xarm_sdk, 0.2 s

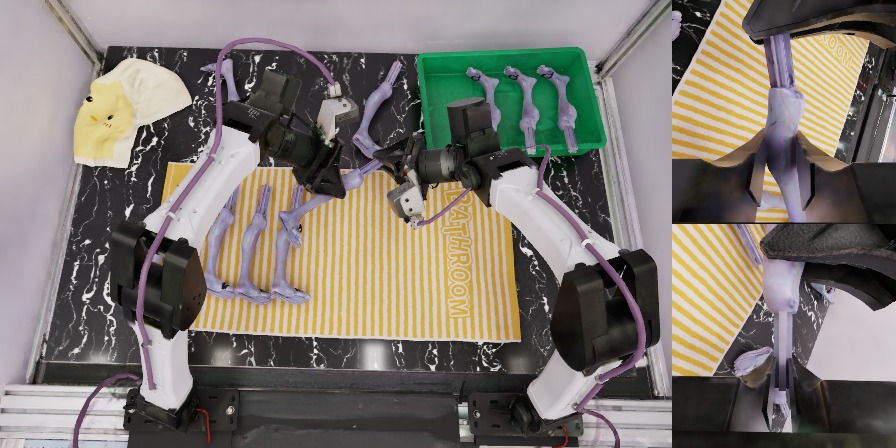R 432 -40 143, 9 88 -47, 45 38 81, 12. L 384 34 136, -5 -80 -60, -77 -35 53, 27. Camera 63 40 911, 31 0 -95, 1 -100 1
right.set_servo_cartesian([432.4, -39.5, 143.3, 120.0, -21.4, 162.4])
right.set_gripper_position(117)
left.set_servo_cartesian([383.7, 33.7, 135.7, 138.2, -36.7, -37.7])
left.set_gripper_position(265)

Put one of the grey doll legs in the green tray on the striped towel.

right.set_servo_cartesian([432.4, -39.5, 143.3, 119.5, -21.5, 162.6])
right.set_gripper_position(429)
left.set_servo_cartesian([383.8, 34.7, 133.7, 137.9, -36.2, -37.5])
left.set_gripper_position(0)
